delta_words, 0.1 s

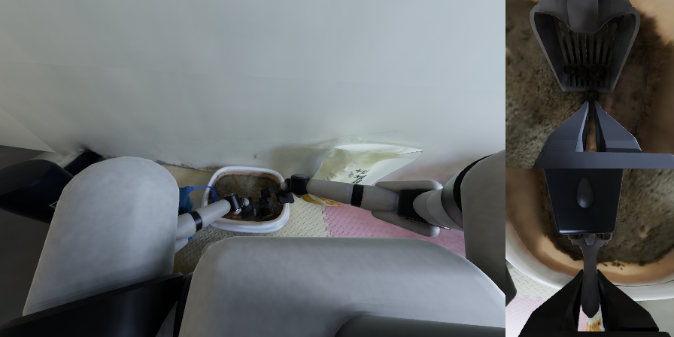R 147 626 371, -7 100 5, -11 -5 99, 21. L 14 724 353, 38 92 8, 13 3 -99, 9. Base. Camera 753, 1 72 69, 100 -1 0

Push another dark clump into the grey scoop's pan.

R left 5 down 1 near 3 tipleft 1 close 21 L right 10 up 9 near 1 tipright 2 close 1 B500500500
